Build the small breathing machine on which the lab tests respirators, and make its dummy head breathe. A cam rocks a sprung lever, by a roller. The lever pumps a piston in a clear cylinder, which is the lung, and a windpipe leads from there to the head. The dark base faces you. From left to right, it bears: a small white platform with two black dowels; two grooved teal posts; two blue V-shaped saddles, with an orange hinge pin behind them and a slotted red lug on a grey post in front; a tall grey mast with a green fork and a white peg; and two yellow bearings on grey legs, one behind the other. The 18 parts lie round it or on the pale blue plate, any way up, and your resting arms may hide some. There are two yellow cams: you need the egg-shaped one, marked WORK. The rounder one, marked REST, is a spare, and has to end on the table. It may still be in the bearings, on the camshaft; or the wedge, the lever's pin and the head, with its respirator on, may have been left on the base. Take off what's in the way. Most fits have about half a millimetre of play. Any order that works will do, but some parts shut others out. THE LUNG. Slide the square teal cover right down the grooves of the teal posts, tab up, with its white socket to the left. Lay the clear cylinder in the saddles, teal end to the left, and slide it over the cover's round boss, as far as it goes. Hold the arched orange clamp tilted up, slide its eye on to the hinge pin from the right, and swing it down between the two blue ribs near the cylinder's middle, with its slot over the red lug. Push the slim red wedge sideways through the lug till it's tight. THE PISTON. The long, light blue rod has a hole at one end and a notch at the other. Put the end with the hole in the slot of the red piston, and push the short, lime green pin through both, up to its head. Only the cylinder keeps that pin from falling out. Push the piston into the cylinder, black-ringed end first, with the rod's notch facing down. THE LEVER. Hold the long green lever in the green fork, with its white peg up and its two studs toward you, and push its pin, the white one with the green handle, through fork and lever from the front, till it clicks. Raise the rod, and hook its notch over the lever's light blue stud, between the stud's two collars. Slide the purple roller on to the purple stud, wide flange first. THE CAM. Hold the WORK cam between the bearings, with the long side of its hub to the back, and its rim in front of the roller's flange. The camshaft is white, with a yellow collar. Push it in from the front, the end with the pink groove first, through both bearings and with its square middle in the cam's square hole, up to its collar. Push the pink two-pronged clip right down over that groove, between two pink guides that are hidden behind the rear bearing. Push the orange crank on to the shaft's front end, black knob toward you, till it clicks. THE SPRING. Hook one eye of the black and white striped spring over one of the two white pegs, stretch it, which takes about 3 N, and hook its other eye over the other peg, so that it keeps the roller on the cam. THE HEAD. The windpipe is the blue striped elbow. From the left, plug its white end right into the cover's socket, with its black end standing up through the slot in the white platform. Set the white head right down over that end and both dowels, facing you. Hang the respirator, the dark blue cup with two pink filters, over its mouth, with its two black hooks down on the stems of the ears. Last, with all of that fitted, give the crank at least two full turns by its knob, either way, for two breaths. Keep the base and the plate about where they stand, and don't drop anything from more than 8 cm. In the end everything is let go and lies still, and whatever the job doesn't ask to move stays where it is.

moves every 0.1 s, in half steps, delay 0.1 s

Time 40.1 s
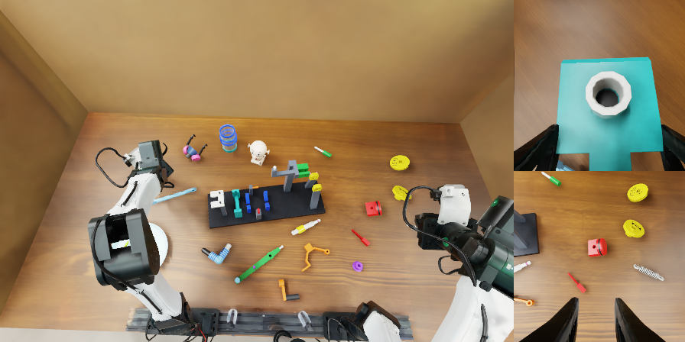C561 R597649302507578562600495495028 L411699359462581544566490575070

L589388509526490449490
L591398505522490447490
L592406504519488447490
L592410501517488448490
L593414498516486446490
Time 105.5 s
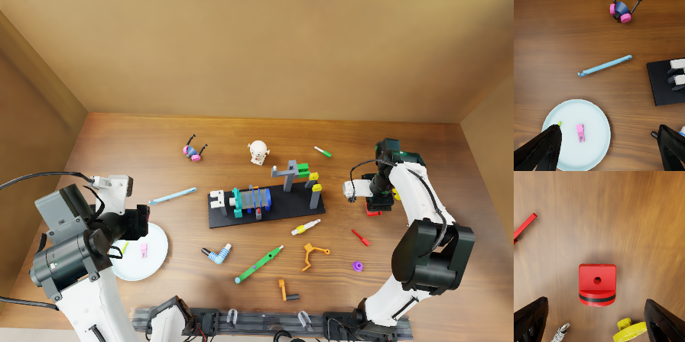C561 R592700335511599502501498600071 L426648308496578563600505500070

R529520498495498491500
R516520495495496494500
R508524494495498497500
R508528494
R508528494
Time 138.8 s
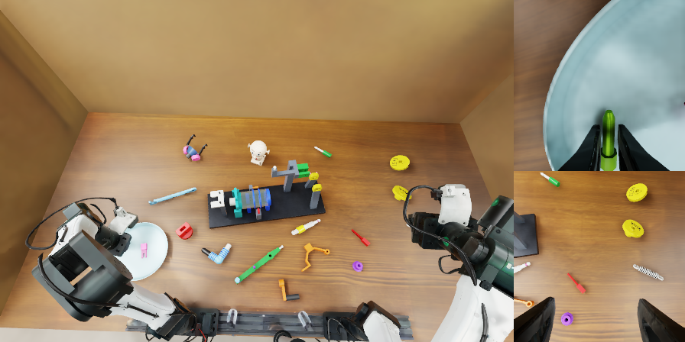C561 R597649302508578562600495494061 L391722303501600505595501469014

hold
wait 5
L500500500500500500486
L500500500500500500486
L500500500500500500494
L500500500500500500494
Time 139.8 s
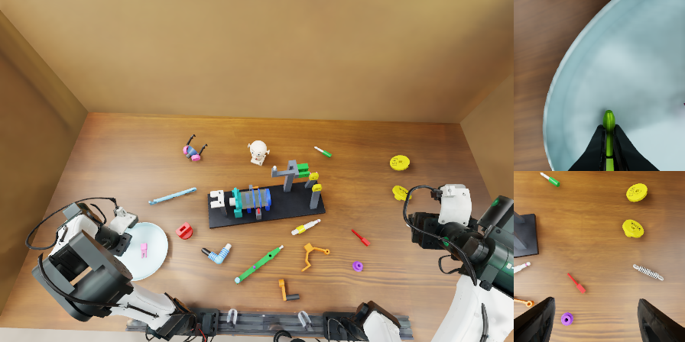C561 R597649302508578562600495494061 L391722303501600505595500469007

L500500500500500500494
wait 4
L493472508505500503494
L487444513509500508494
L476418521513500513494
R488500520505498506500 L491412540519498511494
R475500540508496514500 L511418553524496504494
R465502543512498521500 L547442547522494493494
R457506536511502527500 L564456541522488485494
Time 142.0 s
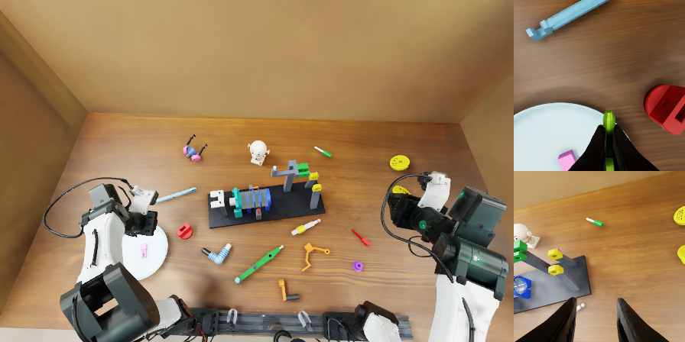C561 R583650317486563577595530493030 L420703319516593533598489485007

R446508512504498537500 L554462529517470479494
R442508510501498540500 L555460531517470476494
R439506513501496543500 L560458534517468474494
R446506509499496537500 L551464526514474476494
R444508506498496540500 L554460526513472472494
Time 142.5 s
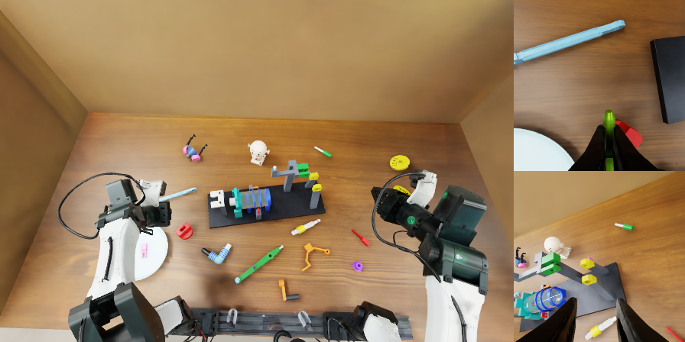C561 R573651321471554579585552496030 L433696326522585547597476499007

R438506508500494541500 L558456531514470469494
R446506502496494537500 L550462524510476474494
R443508502493492539500 L551458523509476470494
R440504504494490541500 L557454526510476467494
R446508502493490536500 L549458523509480470494
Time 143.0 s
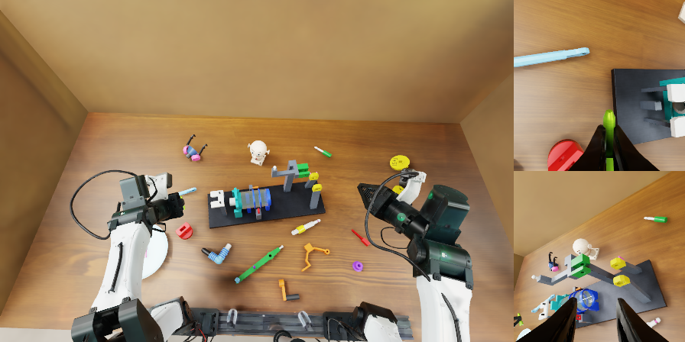C561 R565651324459545579574567500030 L443691331527579555592463507007

R446514502489490537500 L550450521509480470494
R444518506486490537500 L551446526510480467494
R447522507485490535500 L551444526511482468494
R447520504482488535500 L548436526510484467494
R446514499485488535500 L550428527510486467494
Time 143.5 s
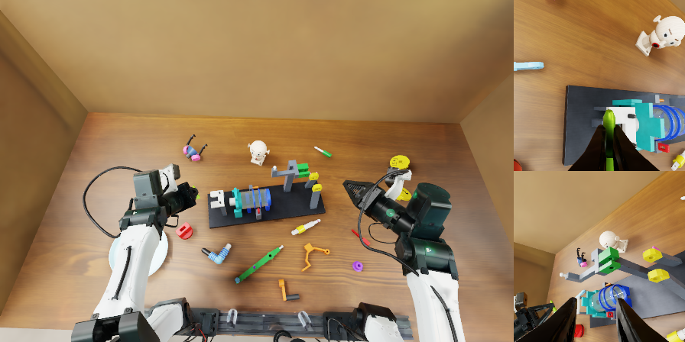C561 R556653326445537575557582501030 L454683337536569563582444513007

R443508499486486534500 L553416532514488466494
R435508495483484536500 L561410536513488462494
R431508496480482539500 L569408535509488457494
R444510494480484533500 L553422525505490465494
R443508492478484533500 L554428523500490462494
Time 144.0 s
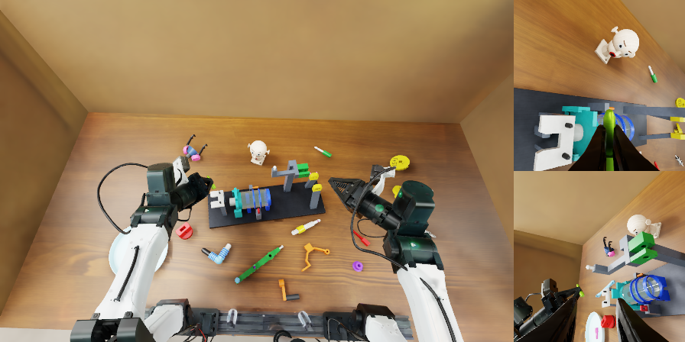C561 R545652327432527568539592503030 L468675341548558566567427515007

R436504490476480534500 L561428526498492458494
R444506491478482527500 L553436525500494464494
R444506491476482527500 L553434519498494466494
R440502492477480529500 L556426516499496463494
R444502491477482526500 L551424516501496466494
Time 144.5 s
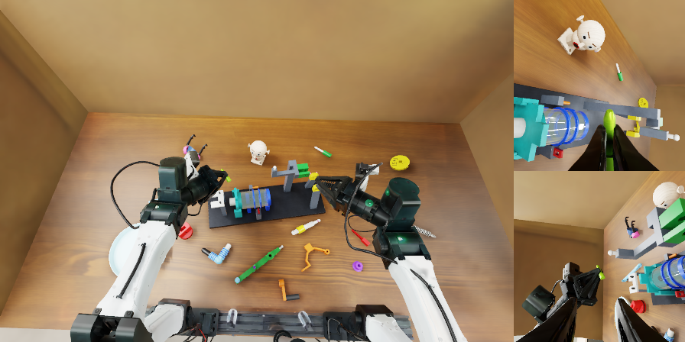C561 R535650328421518559522598500030 L479668343558549565550416519007

R437482491476480527500 L556414512497498461494
R425454496481476531500 L565408507496500457494
R423448500480476529500 L563394499501502456494
R432450501477478526500 L550392489500502459494
R443460499478482520500 L538396483503502465494
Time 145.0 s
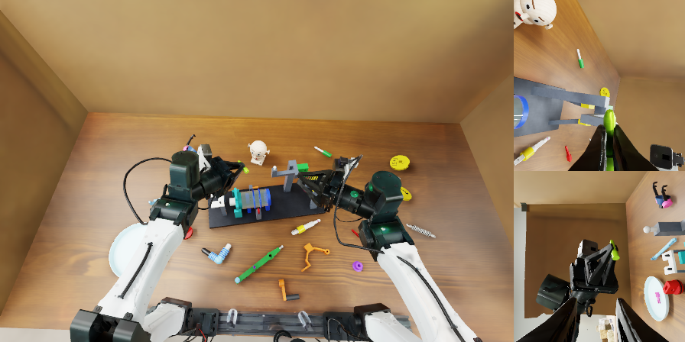C561 R523645328411509546506599490030 L491657343569537563530407522007

R452466497482486516500 L529396485508502471494
R453468499480488516500 L528418483500502472494
R454470500478490515500 L527446486494502474494
R460472501480494513500 L524464486491502476494
R464476503486496508500 L517462486494502479494
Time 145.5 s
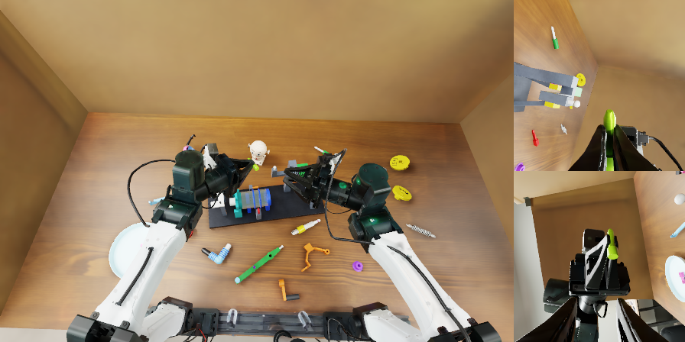C561 R515643327408507537498597477030 L498650341575528560515404525007

R469478506492500506500 L509464485498500484494
R472482512 L504462486502500486494
R476484514 L503460485504500489494
R475484517 L502464483504500489494
R476480514 L502466483505502491494
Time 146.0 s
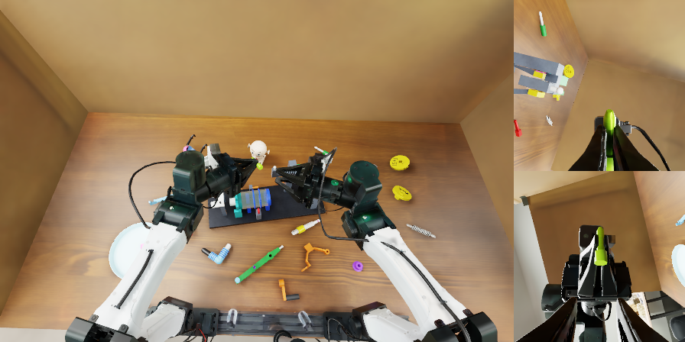C561 R511642328407507535497596472030 L499646339578524558508404528007

R478480515 L502468486504500492494
R484480512 L500474490503500495494
R489482512504504502500 L498478491505500496494
R489482509 L498478494505500496494
R489482509 L498478494505500496494
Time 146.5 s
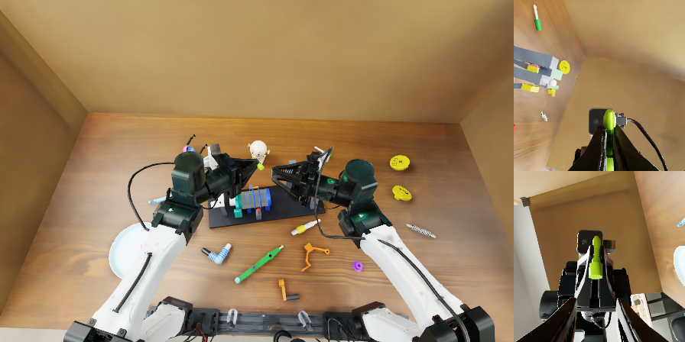C561 R509642328407507536496596472030 L500645338579522558506404528007

R491482507 L498478494506498498494
R491482507 L496480495506498498494
R494486505 L498486497
R495492504 L498494501
R497498502
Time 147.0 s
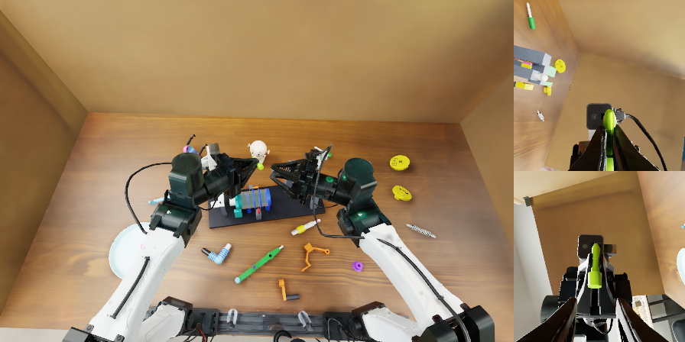C561 R508640329407506537496596473030 L500642337579520558505404526007

hold
hold
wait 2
R495500504
R489502509499500498500
R486502511
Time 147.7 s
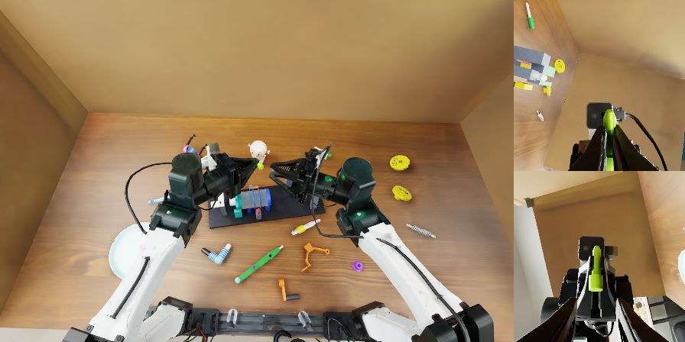C561 R507640330407506537495596473030 L500642337579520558505404526007

R485502510
R486500508
R488500507
R489500506
R489504506
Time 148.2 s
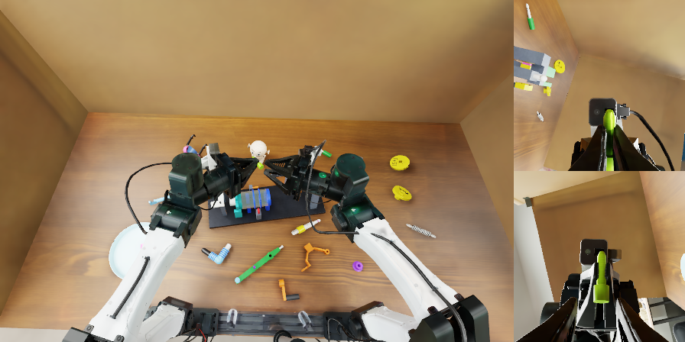C561 R504639331407505537495596474030 L499642337579520558505404526007

R490506503
R490506503499500498500
R494506502500500500492
R498504501500500500492
R500504500500500500495
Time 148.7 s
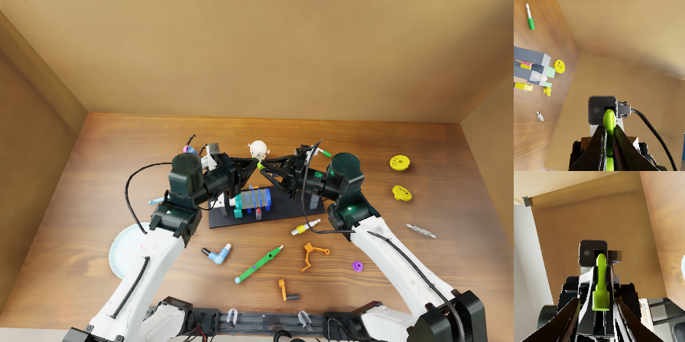C561 R502639332407506536496596474025 L499642337579520558505404526007

R500506500
R500506500
R500506500
R500506500497500500495
R500506500497500500495
R500504500
hold
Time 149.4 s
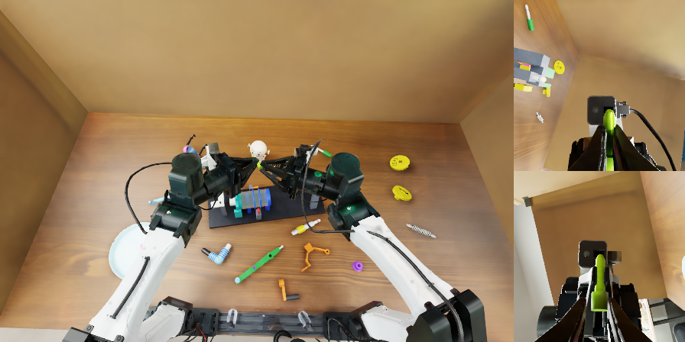C561 R502639332407506536495596474018 L499642337579519559505403525007

hold
hold
R502502499500500500482
R502502499500500500482
R502500499502500499490
R502500499502500499490
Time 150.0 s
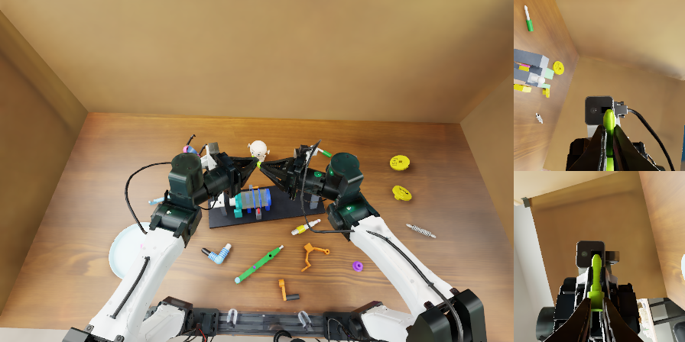C561 R502640332407506536496596473011 L499642338578519559505403525007

R502500499502500499490
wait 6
L500500500500502500514
L500500500500502500514
L500498500500502500511
L500494500
L500494500
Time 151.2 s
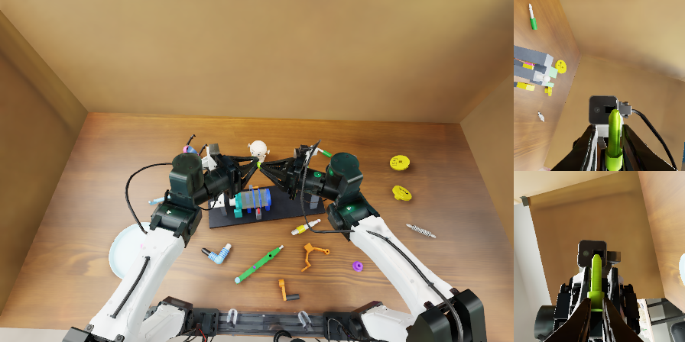C561 R502640332407506536497597474011 L499643337579521558505404527019

L500494503
L483494498503498500500
L467494493
L459492484
L457486475
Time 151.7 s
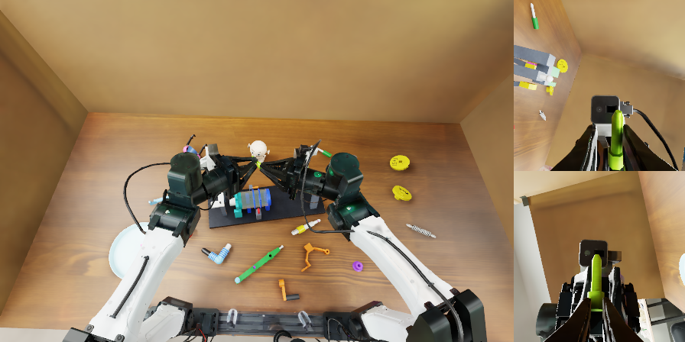C561 R502640332407506536497597474011 L497643337578521558505404527019

L465486466
L470488465
R525484509504508499490 L480494475
R549470517509516495490 L488498484
R552464517512516496490 L492504493
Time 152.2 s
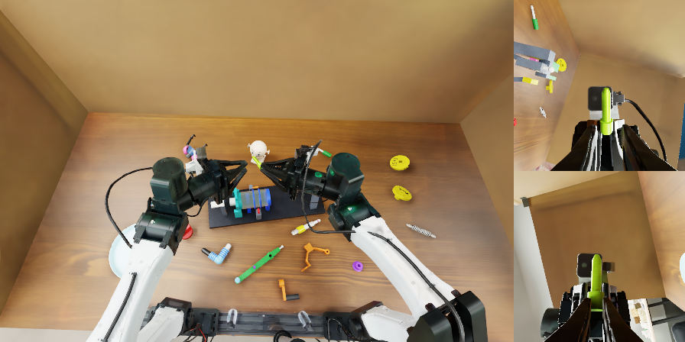C561 R503640332408507537497596473011 L492640332579520558505403525019

R561462523518520491490 L491506495
R571466525520522484490 L489506496
R559468522520518484490 L490506497
R562466514525518480490 L494498502504502505500
R572472507524518473490 L497490505507506509500
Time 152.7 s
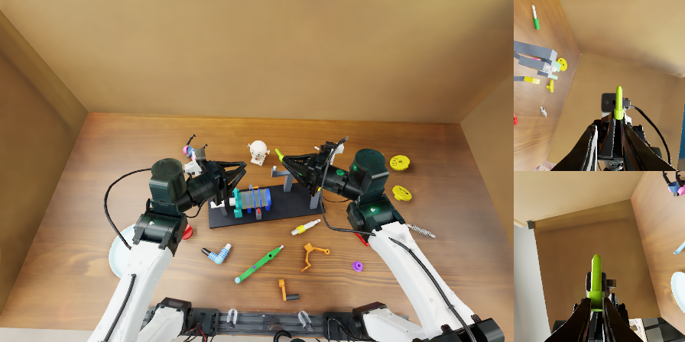C561 R516637335414513549501597476011 L492640332579520558505404526019

R562476507524516476490 L501484507507508509500
R564474500529514472490 L499484506515512516500
R569484491527514466490 L497490500520516522500
R555486495523512471490 L497488500521514517500
R557482491527510466490 L491494505527514522500
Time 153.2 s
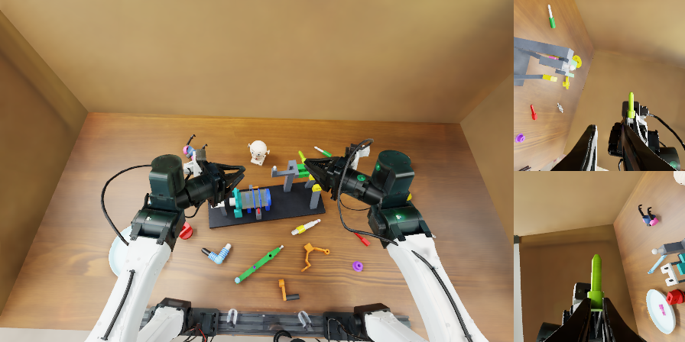C561 R530638333423524559514597480011 L491644331580528553516405525019

R564492485523510461490 L484502505528516529500
R578502479522512454490 L475514510530516535514
R578498476524508450490 L471514515537518537514
R574502474525506447490 L466516522540516540507
R574508474523504446490 L460518527542516543500
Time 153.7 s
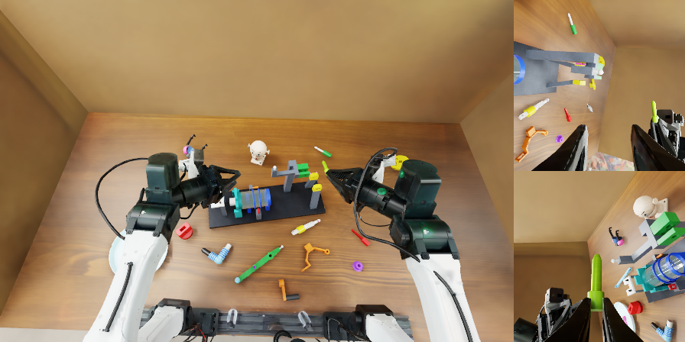C561 R544641327436538566535592481011 L486651330578538549536408515033

R573512473518502445490 L456520532540516545500
R573512473516500444490 L453522534539516546500
R573512476514496443490 L450524537537518547500
R571514474511494443490 L447526539537518547500
R571512474508492443490 L444528542536520548500
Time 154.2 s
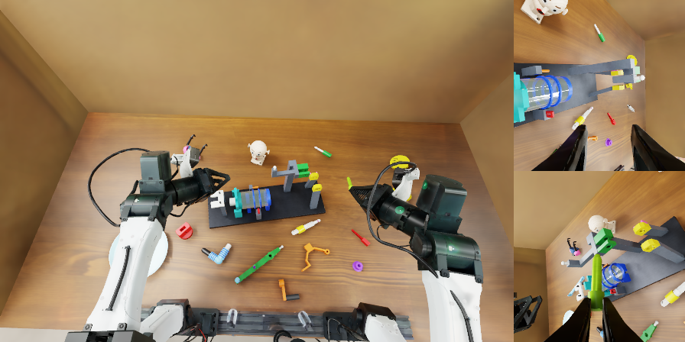C561 R560648318454557569563575480011 L476660334572551547560420494033

R571512474507490441490 L442530543533520548500
R575514479502486442490 L441530544530524548500
R578522482496486444490 L438532544529526549500
R578518482495484445490 L435534544527528547500
R576514480493482447490 L435534544527530547500
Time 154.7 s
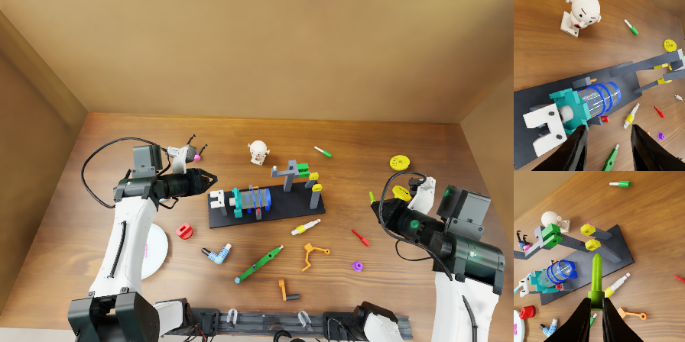C561 R574654310472572564584551479011 L466670339564563544576439477033

R576502480495480445490 L432536543525534544500
R576496480496480444490 L432538543522536544500
R574488477499480444490 L430542543521538542500
R570480472501482443490 L428542542520540541500
R560476483502482448490 L427546540520542538500
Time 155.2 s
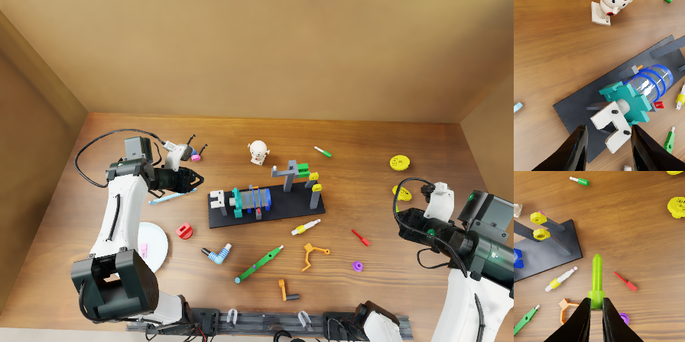C561 R589654304492580560596521484011 L453679344557574535580459457033

R551476490503480452490 L427548537519544536500
R541476493502484460490 L426552533516548533500
R536476494504488466490 L426552528516548530500
R526476497504492476490 L423556528517550528500
R517480502503494485490 L423556522516550526500
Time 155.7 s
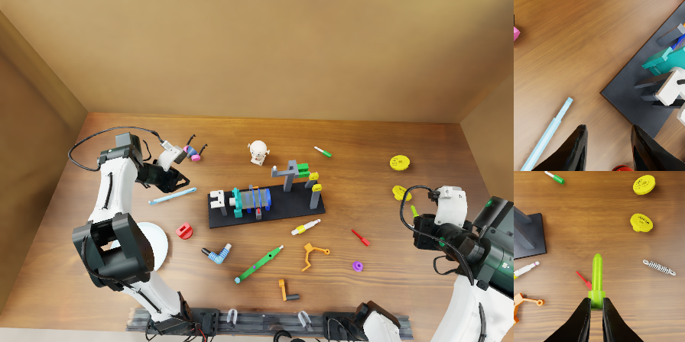C561 R596650301506579561600498492011 L440690348553581525571474434033

R511486507503496490490 L445538521516538520500
R508490507502496496490 L444540516515538519500
R508492507 L440542514515540519500
R506490508 L447538514511532514500
R503494508 L440544504511532514500
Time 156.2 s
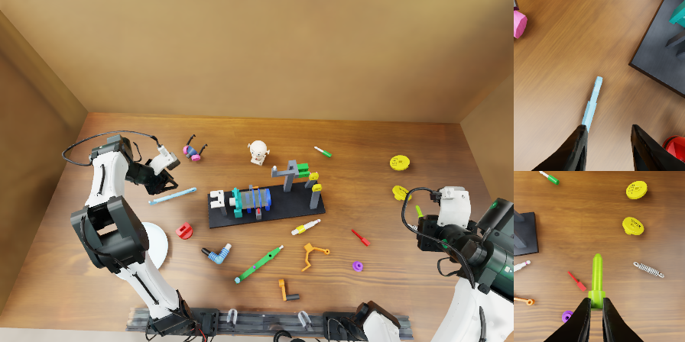C561 R597649301509578561600495493011 L429699350551584518555484418033

R501496507 L438540503514534514500
R499500506 L441536503514530514500
R498498504 L447528494514530514500
L456516489517528515500
L459510490517524515500
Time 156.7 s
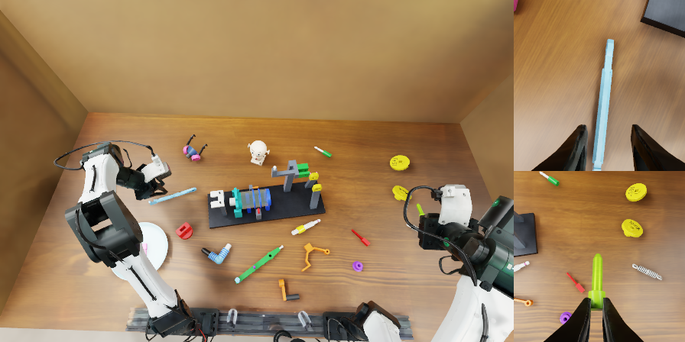C561 R597649302508578562600495494011 L420705348548586516541494409033

L478516495510518510500
L495518497505512506500
L506520501502506503500
L510520503
L511518504
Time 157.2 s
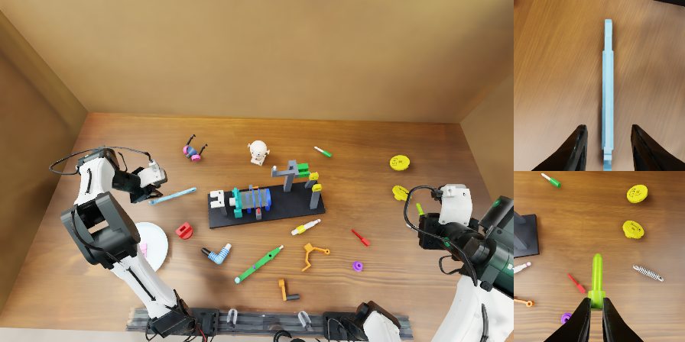C561 R597649302507578562600495494011 L418707347547587517535500406033

L511516504
L514516504
L514514502
L514508504
L511506504
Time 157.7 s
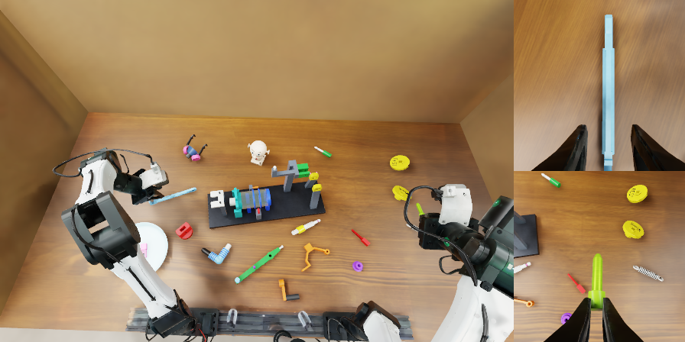C561 R597649302507578562600495494011 L418709347546587518535501406033

L511504504
L511504504
L511504504
L508504504
L504504502
L500504500
L500504500
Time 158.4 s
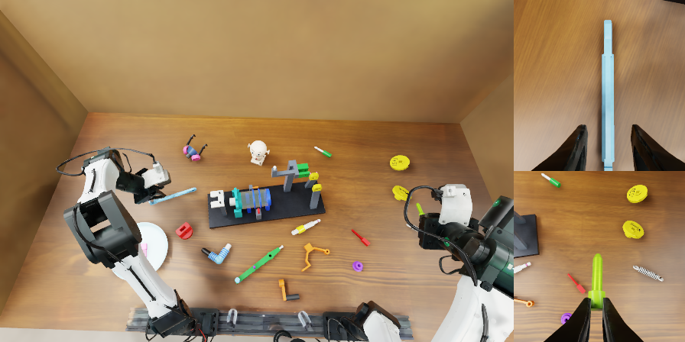C561 R597649302507578562600495494011 L419709347546587517534501406033

hold
L510518503
L518532504
L518528501
L517526499
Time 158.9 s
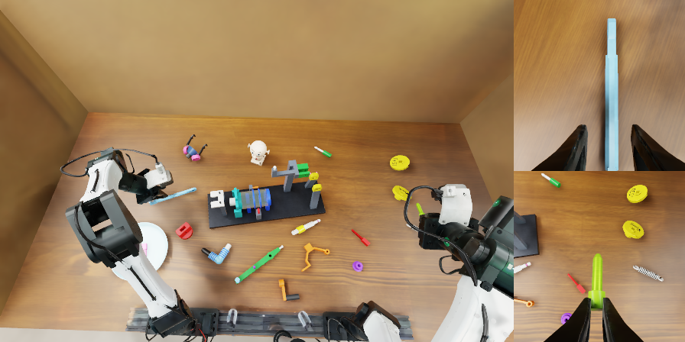C561 R597649302507578562600495494011 L421712348545587518534502406033

L514528502
L513526500498500497500
L514526499496500495500
L511524501
L512524498
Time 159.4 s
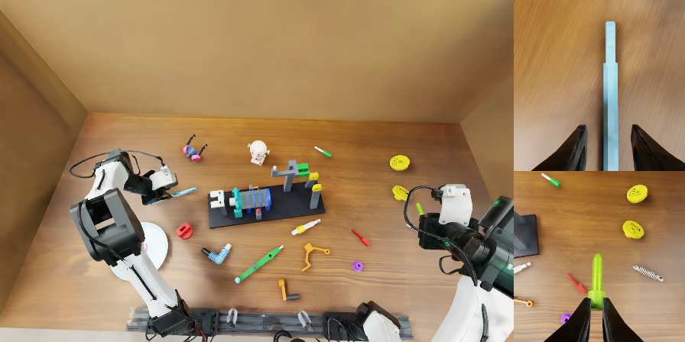C561 R597649302507578562600495494011 L423716349545587518534502406033

L512524498
L513522500
L513520500
L510520500
L506520498496500498500
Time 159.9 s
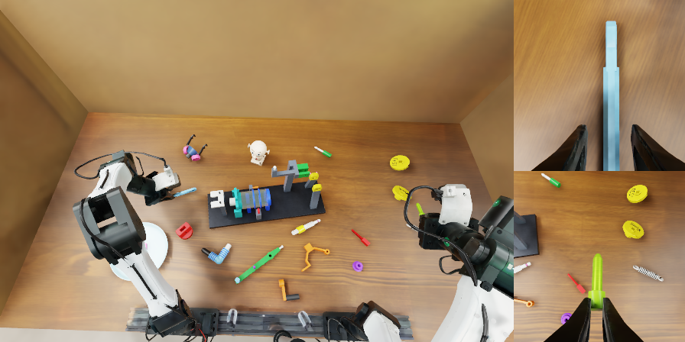C561 R597649302507578562600495494011 L424719350545587518534502406033

L505518496496500498493
L505514496496500498493
L503512498496500498495
L503512498
L503512498
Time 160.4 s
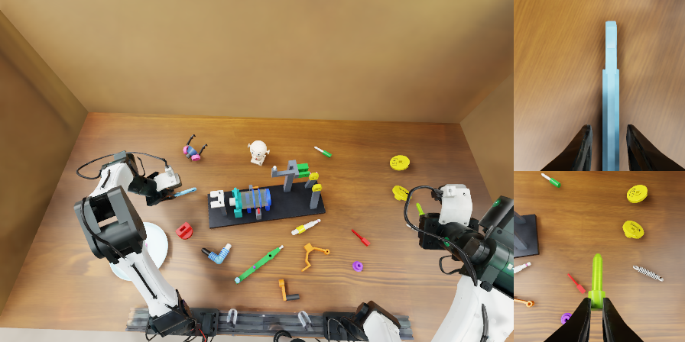C561 R597649302507578562600495494011 L425720349545587518534501406026

L503510498
L502508499499500498493
L500504500500500500493
hold
hold
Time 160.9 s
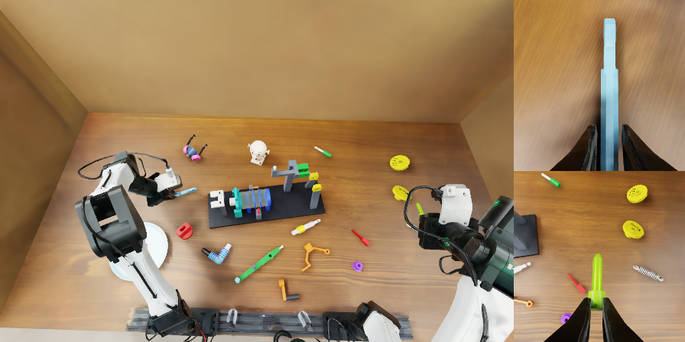C561 R597649302507578562600495494011 L425721349546587517534500406020

hold
hold
L500500497500500500481
L499500498500500500481
L500500500500500500490
L500500500500500500490
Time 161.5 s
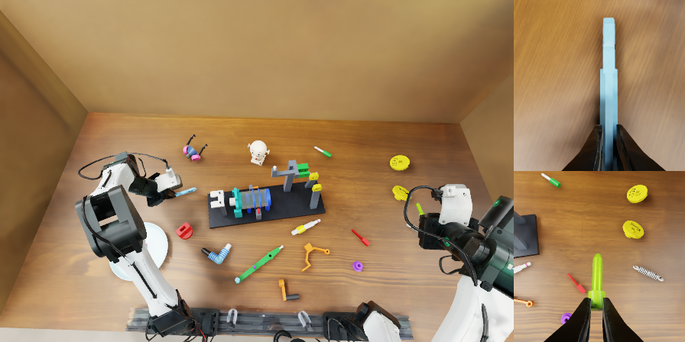C561 R597649302507578562600495494011 L425721349546587517534500406011

L500498500500500500490
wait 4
R492510506494498502490 L497470505504500502490
R484518512488494507490 L493440511508500504490
R478522515485492510490 L491418517512500506490
R467530516480490513490 L484412515511488501490
R457540516475488517490 L478412507509476498490
R443542515470486516490 L478424502505464493490
R432538513468484515490 L482436504501456489490
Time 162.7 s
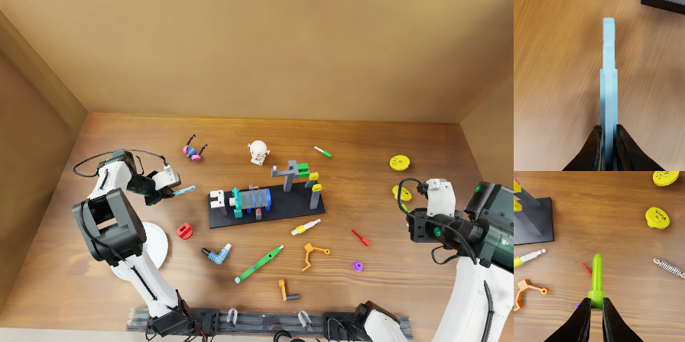C561 R591655305495586550600504503011 L425714348546587516539497408011

R423528510470482511490 L488446497498454484490
R418522503472482507490 L493452495495456484490
R433514502478486502490 L495456497496462485490
R432504498486486498490 L496454498499464486490
R427498494491484495490 L496454498499466486490
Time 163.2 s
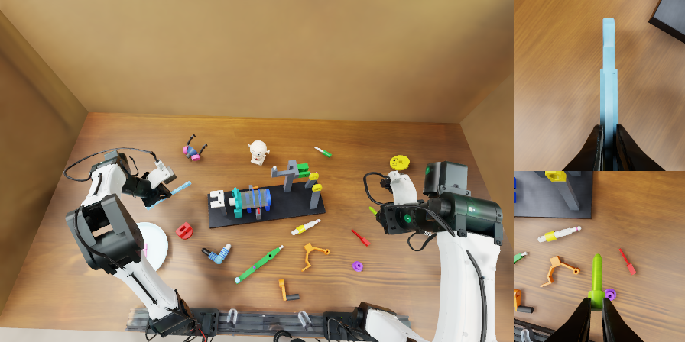C561 R574660307482594531598512518011 L425710345547586521560486421011

R421494491492482493490 L495454497499466486490
R423486490502484493490 L495456497499466486490
R424480491511486494490 L493456495498466484490
R426472490519486495490 L495456497498466484490
R423482490520488497490 L495454497496464485490
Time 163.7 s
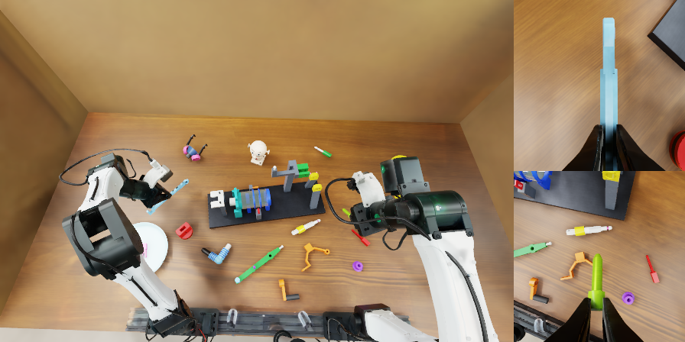C561 R558658305480594528593510534011 L425708344549584523571477434011

R424496488519488498490 L497454492496464485490
R429516488512492498490 L496454495496466485490
R429530488506494498490 L495456494498466484490
R428532493506494501490 L495458494498466484490
R428528496508496501490 L497458492498466484490
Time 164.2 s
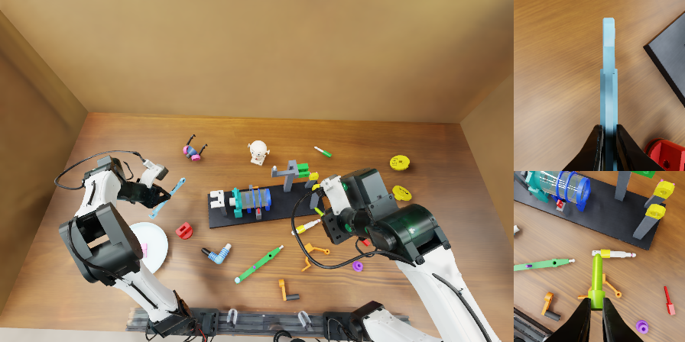C561 R540656305474589537588506548011 L426705341551582526580466451011

R431538496504496499490 L495458497498466484490
R429546498502498499490 L498458497498466484490
R428556499500498497490 L496458495496468485490
R452548497 L496460498498474488490
R455548492499500498490 L495460497500474487490
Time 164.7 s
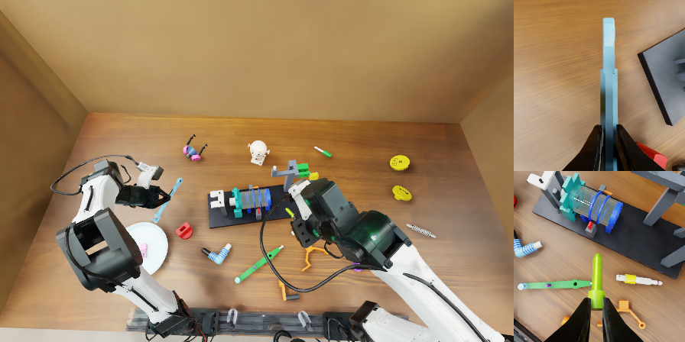C561 R523660305468585541584506554011 L426703339552580529584456469011

R445548492503500500490 L495462494499472486490
R433554487501496502490 L497462492498470484490
R434562484499498498490 L498460494495468484490
R436566484500498500490 L498460494495468484490
R438564483500500500490 L496460495496468482490
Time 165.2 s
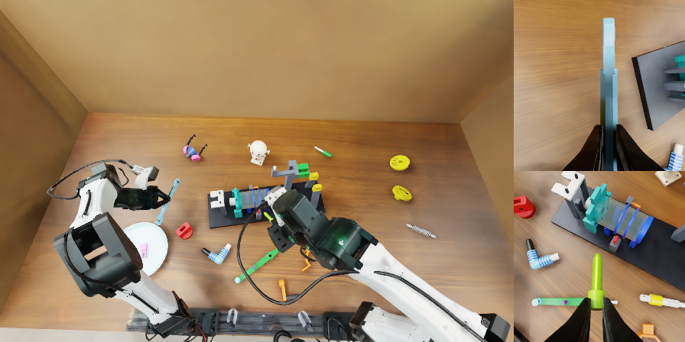C561 R507667305461582542580508559011 L427701337554578531584447488011

R441570480499500498490 L497460492496468482490
R441572480499500498490 L497460492496468482490
R445572479499500498490 L498460494496468482490
R449576477499500498490 L498460494495468484490
R449578474500500500490 L498462494494468482490
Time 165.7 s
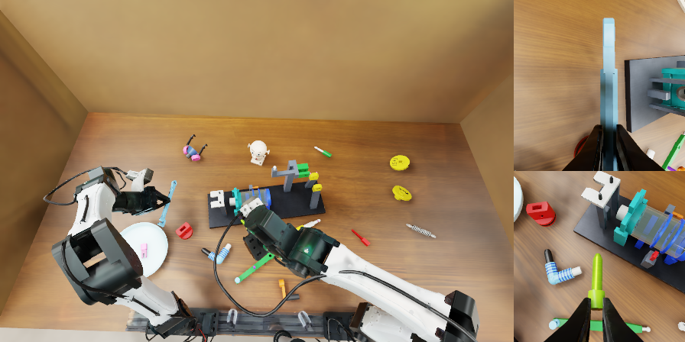C561 R494676303456579542578511562011 L428699335556576534579439506011

R450580473500500497490 L498464494495468484490
R455584472499500496490 L497464492495468481490
R456584474499500498490 L498464491495468481490
R459584474499500498490 L497464492495470481490
R460588473499500498490 L499464493494470482490
